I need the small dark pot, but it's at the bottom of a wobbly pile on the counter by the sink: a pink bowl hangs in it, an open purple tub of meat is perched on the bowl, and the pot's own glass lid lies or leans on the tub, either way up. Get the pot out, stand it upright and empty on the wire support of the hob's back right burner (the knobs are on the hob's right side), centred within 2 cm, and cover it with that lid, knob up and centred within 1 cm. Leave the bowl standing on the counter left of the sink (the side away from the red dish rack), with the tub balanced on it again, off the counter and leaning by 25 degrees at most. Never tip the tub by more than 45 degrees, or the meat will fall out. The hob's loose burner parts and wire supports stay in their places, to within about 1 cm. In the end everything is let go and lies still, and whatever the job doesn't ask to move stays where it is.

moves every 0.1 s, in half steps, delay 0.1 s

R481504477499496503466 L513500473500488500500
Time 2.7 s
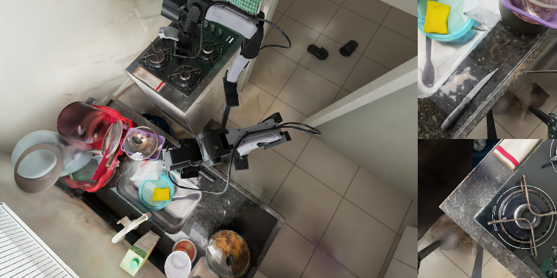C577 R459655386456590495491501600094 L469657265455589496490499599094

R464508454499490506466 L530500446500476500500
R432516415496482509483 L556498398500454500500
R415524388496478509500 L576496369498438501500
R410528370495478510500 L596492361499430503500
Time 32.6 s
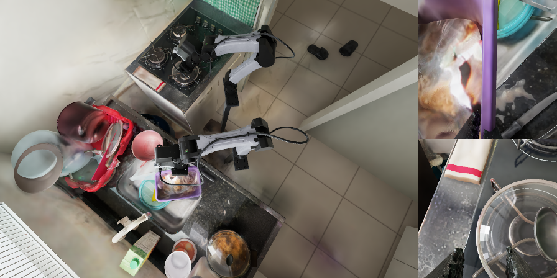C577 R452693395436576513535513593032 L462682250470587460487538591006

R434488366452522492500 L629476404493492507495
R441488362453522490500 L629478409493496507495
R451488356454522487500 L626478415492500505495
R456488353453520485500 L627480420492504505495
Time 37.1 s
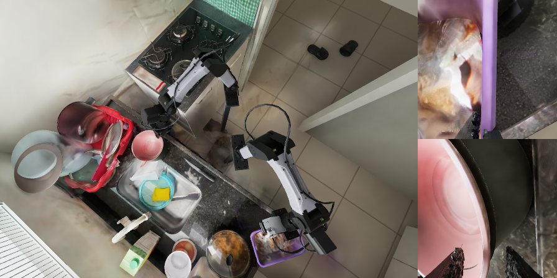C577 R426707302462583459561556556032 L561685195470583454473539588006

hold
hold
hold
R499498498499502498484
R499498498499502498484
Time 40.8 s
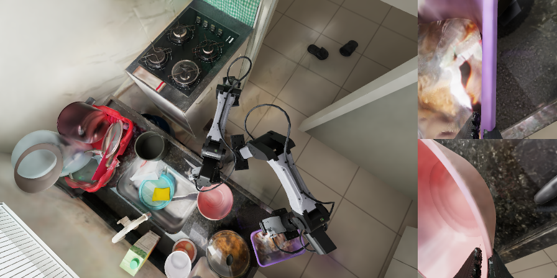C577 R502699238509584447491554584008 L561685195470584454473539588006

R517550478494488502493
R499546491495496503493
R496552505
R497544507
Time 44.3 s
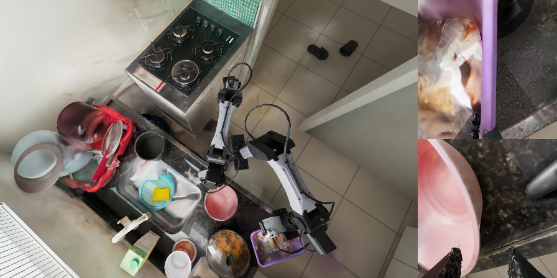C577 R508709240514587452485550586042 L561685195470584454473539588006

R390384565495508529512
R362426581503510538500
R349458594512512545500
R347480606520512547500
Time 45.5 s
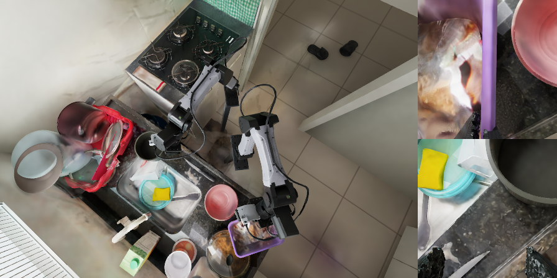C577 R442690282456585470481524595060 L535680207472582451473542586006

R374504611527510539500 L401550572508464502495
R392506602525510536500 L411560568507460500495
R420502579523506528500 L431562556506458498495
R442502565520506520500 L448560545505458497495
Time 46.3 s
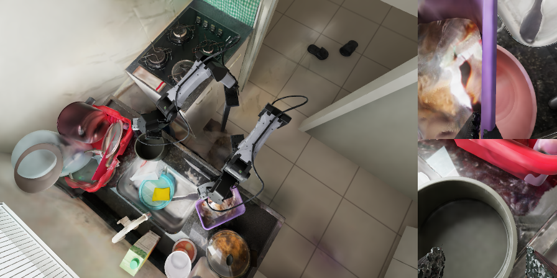C577 R414692302433573485483505598060 L502691227476584452462537585006

R499504513 L523516492496480493495
R499504513 L522516493496486493495
R498500511 L518516495497490492495
R498496508 L517516496497492492495
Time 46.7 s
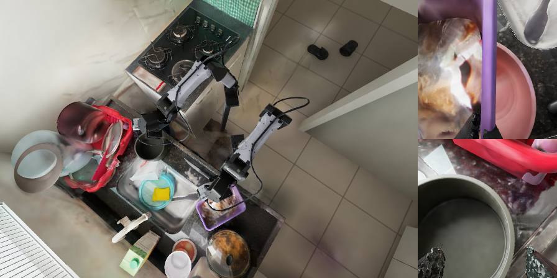C577 R414693303433573486484504599060 L502691226479584450456537582006

R499494506 L515512498497494492495
R499492503 L511508498497496495495
R501492502 L506502498
R500492500
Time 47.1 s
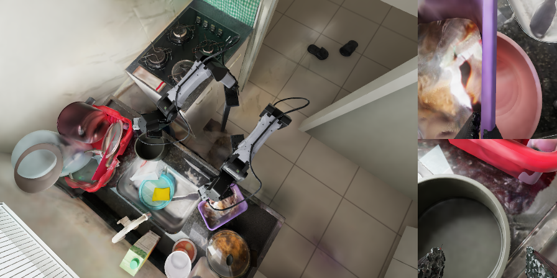C577 R414693304433573487484503599060 L504693226483584449455540580006

hold
hold
hold
hold
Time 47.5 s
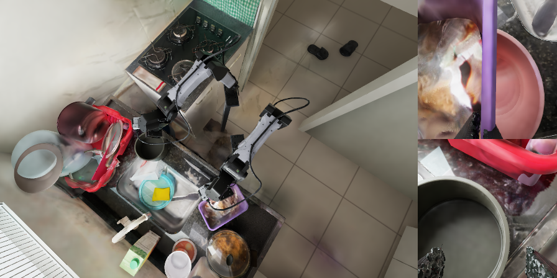C577 R414692304432573487484503599060 L505693226484584448455540579006

hold
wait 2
R488514503 L498514501
R477528508 L497530502
R459558517 L498548504
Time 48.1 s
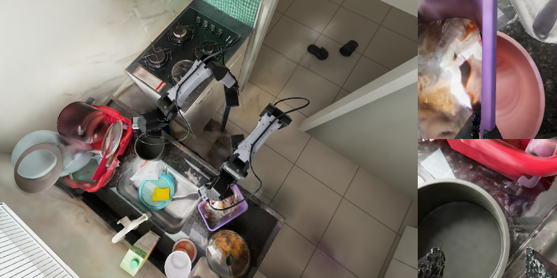C577 R413691304431571486485504599060 L504694226483583447455541579006

R449592520504498495500 L499560506
R457618515508496490500 L500554504
R472638508509494485500 L503544505
R489626498509492485500 L504532502
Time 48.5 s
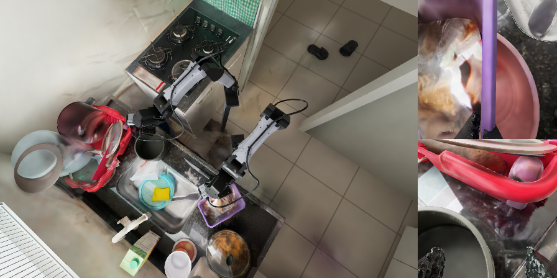C577 R404696308427568487488506599060 L504702226482583447455541580006

R496606493506492487500 L503526501
R500588493505494490500 L503518501
R503580493505494490500 L503510501
R505572497507496489500 L502508499
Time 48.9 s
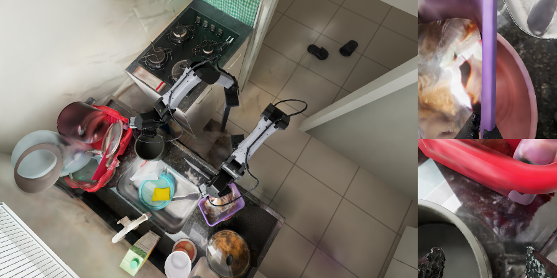C577 R401705308428568486486505599060 L504705226482583447455541579006

R508566497506496487500 L503508498
R508558497505496490500 L503508498
R508556497505496490500 L504508500
R508556497505496490500 L503506501
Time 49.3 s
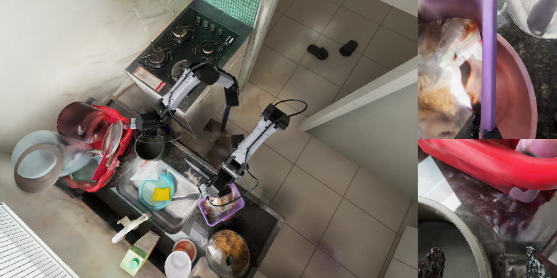C577 R401707308429569486486505599060 L504706226482583448455540580006

R507554496505496490500 L502504499
R506548498504496491500
R505530497503498493500
R502510499
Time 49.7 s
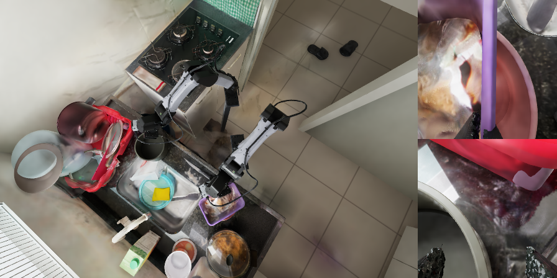C577 R402713308432572487485503599060 L504706226483584448455540580006

hold
R499496498
R499496498
R499496498
R499496498
R499496498
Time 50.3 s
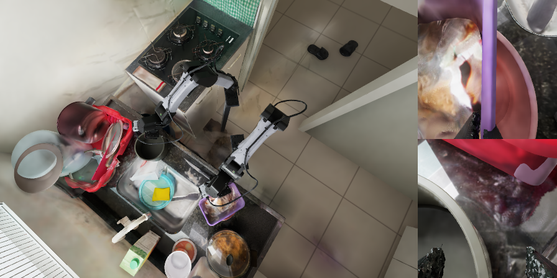C577 R403714308432573487485503599060 L504706226483584448455540580006

R498494497
R498494497
R496494498
R496494498
R496494498
R497496499
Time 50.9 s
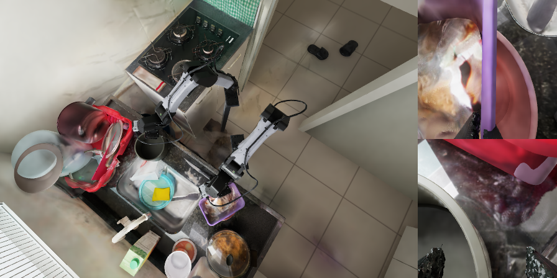C577 R403714308433573487485503599060 L504706226483584448455540580006

R499496498
hold
hold
R500498500498500501460
R498498501500500500460
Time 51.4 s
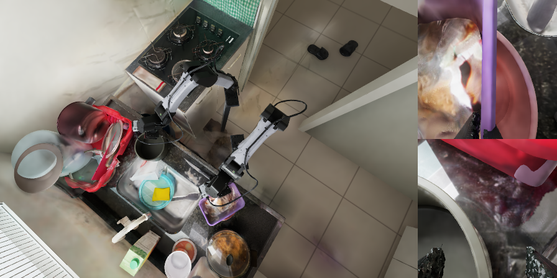C577 R403714307432573487485503599050 L504706226483584448455540580006

R500498500500500500461
R500498500500500500479
R500500500500500500490
R500500500498500501490
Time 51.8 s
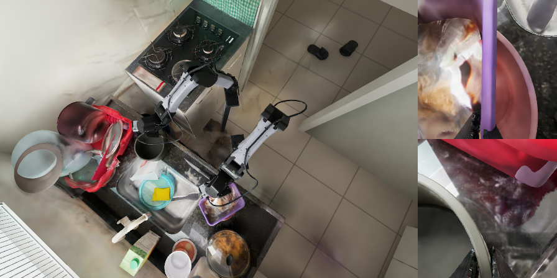C577 R402714307432573487484503599011 L504706226483584448455540580006

R500500500498500501490
R497478495497500502490 L500498500500500500535
R494456490494500506490 L500498500500500500535
R491410486490500514490 L501500502500500500522
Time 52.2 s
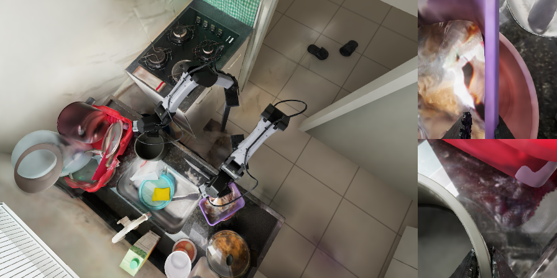C577 R403714307433573487484503599011 L504706226483584448455541579028

R489366483485498521490
R493324488482500528490 L501484513
R496284493478500536490 L506468525
R522266527477504538490 L510434539
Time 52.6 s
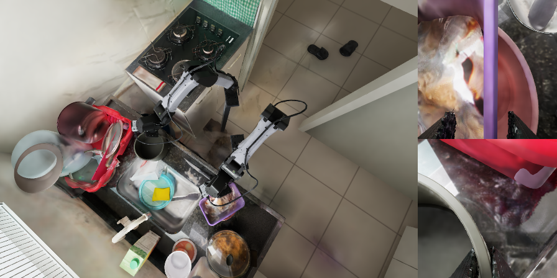C577 R403710307433573487484503599011 L505706228485585449455540580039

R545268557475506539490 L508402542497500507500
R576314594478512533490 L506398539494498509500
R594372615484514524490 L505408535494498509500
R590420642491520515490 L505432527494496506500
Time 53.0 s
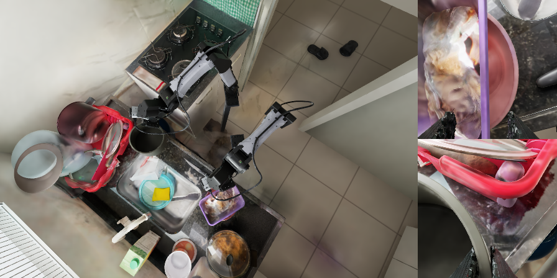C577 R412686316424563484485507599011 L508694236484585450457540581039

R580438653493524511490 L504446521496496505500
R540434664491532513490 L502464511498496504500
R507430671490536514490 L501476502498496504500
R470434673491538513490 L500488500
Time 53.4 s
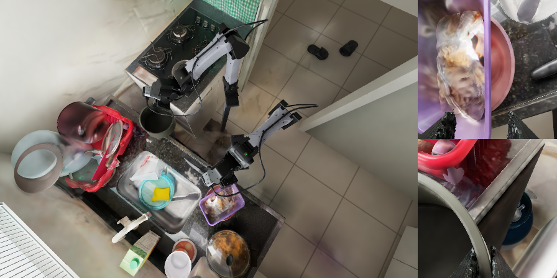C577 R422684341423564495498506600011 L508686239483583448456541580039

R459450671494536509490 L500490500
R459458663494532506490 L498490501
R457452655494530509490 L498490501
R458454654492530510490 L498492501
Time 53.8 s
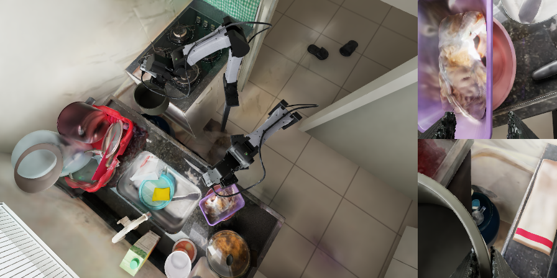C577 R417683374426566515524504597011 L509685239483583447455541579039

R464456656495530510490
R476458660495528510490
R483458660496528509490
R496458661496528509490
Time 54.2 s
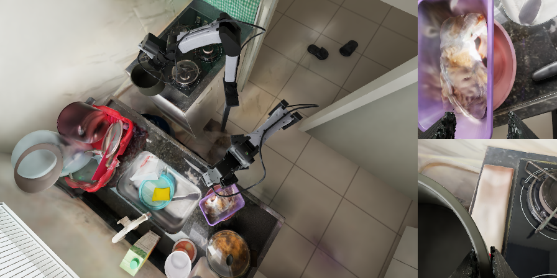C577 R414685404434568530544503589011 L508685239483583447455541579039

R502458660498528511490
R514460660498528511490
R521460660498528511490
R533462657499526510490
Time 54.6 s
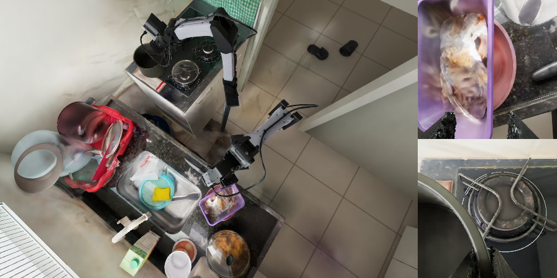C577 R418687433444571542562502578011 L508685239482583447455541579039

R540462657500526512490
R551464652502526511490
R558466651502526511490
R566470645502526511490
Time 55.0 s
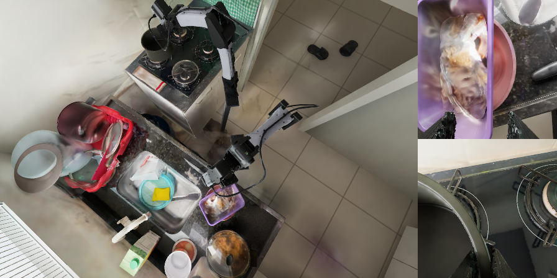C577 R429690461456573552577501564011 L508685239483583447455541579039

R573472641502526511490
R569472624504522510490
R561470608504520510490
R540464581505512511490
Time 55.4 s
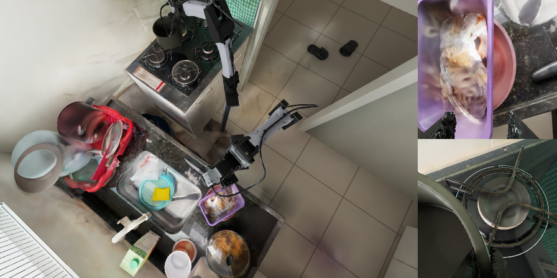C577 R445694485468576557588500548011 L508685239483583447455541579039

R522458562506508513490
R501452535509500514490
R487448517509496514490
R479448508509494514490
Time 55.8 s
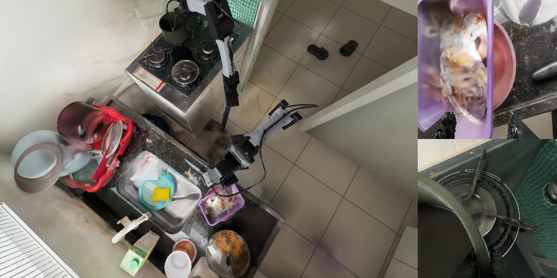C577 R453696494474576559591499541011 L508685239483583447455541579039

R478446507507494515490
R479448508507496515490
R479448508509496514490
R484454505507496512490
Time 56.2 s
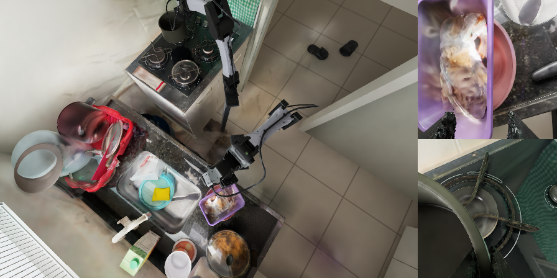C577 R451695494472576559590500543011 L508685239483583447455541579039

R490468504505498508490
R496474500504500507490
R498474501504500507490
R500478500
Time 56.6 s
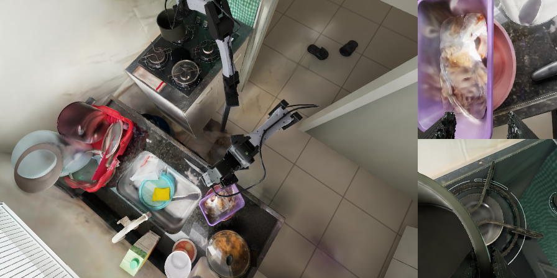C577 R450693495469574559590502544011 L508685239483583447455541579039

R500480500
R503480501
R503482501
R503484501
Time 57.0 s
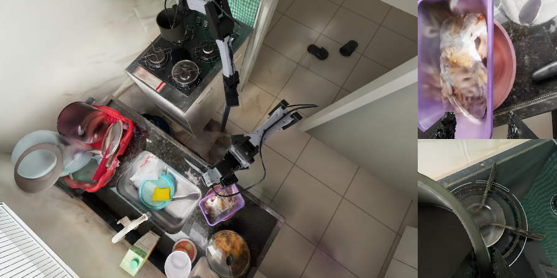C577 R449692495468574559590503544011 L508685239483583447455541579039

R503490501
hold
hold
R500504500
